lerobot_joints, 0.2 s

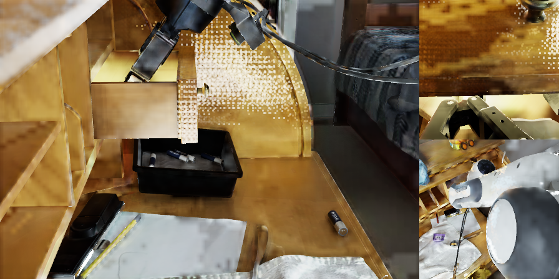R joints -47 33 39 -114 -8 172 -26, 735 -87 202, 56 16 -81, -28 96 0, 65. Camera 440 544 396, 26 -89 -37, -96 -28 0
{"j1.pos": -46.9, "j2.pos": 32.9, "j3.pos": 39.5, "j4.pos": -113.8, "j5.pos": -8.4, "j6.pos": 172.0, "j7.pos": -25.5, "grip.pos": 79}

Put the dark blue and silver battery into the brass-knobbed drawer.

{"j1.pos": -48.7, "j2.pos": 31.5, "j3.pos": 41.3, "j4.pos": -114.5, "j5.pos": -7.7, "j6.pos": 170.9, "j7.pos": -25.9, "grip.pos": 79}
